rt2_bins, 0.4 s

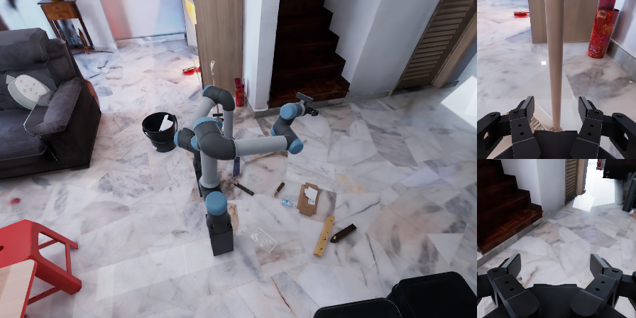R 637 31 827, 77 50 -41, 53 -85 -3, 85. L 253 844 232, 20 87 -45, 98 -21 3, 55. Camera -94 -995 1653, 19 66 -73, 96 -28 0

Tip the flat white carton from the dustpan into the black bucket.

0 128 128 128 128 128 128 1 127 126 129 128 128 128 89
